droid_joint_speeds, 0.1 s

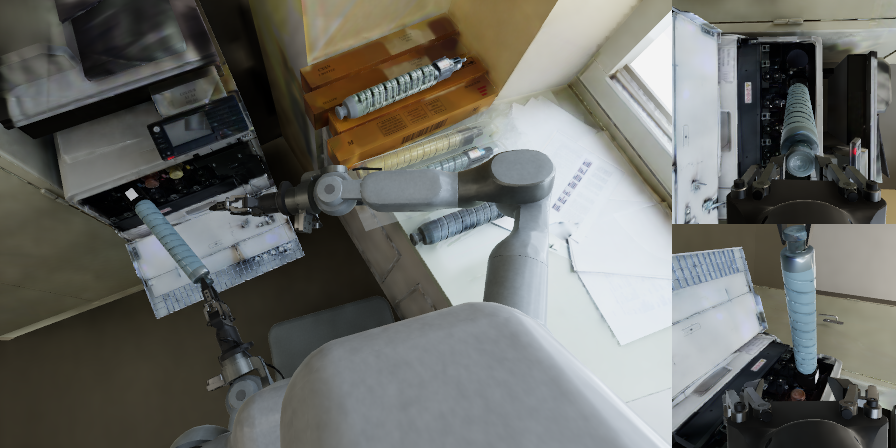R joints 22 56 -75 99 -24 6 -5, 498 191 66, 26 88 -38, -12 43 90, 75. L joints 112 -73 -24 -126 -101 -27 18, 342 271 14, 97 23 0, 0 1 100, 33. Camera 113 3 839, 34 -9 -94, -26 -97 0

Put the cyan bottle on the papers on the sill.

[-0.21, 0.32, 0.00, -0.27, -0.16, -0.02, 0.31, 0.15, 0.00, 0.02, 0.01, 0.00, -0.01, -0.02, 0.00, 1.00]
